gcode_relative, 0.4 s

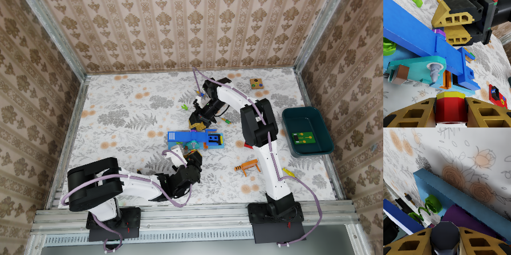R 360 -10 65, -35 65 -67, 1 -72 -70, 21. L 222 -5 93, 87 -32 -38, 0 -76 65, 24. Camera -138 -9 939, 49 1 -87, -3 -100 -2

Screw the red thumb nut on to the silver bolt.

T1 G91 G1 X0.0 Y0.0 Z0.0 A0.0 B0.0 C0.0 S18.5
T2 G91 G1 X3.4 Y-0.2 Z-16.3 A1.4 B0.6 C-0.8 S10.5
